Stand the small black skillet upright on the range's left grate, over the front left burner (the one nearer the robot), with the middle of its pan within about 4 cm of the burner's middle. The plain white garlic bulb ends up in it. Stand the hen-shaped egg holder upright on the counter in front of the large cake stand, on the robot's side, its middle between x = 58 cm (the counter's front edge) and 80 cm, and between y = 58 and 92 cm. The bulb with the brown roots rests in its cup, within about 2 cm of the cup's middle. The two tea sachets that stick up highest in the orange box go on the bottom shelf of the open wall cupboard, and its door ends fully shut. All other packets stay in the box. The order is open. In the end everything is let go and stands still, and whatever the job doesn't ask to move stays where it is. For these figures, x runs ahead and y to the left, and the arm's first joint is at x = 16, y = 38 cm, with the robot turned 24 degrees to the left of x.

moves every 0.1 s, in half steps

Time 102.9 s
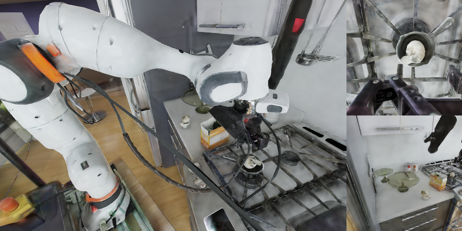C534 R557600341520598505474500596062e426512330

hold
hold
hold
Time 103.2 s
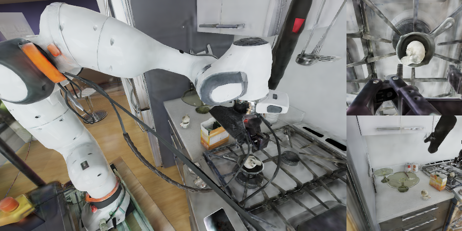C534 R557600341520598505474500596062e426512330

done
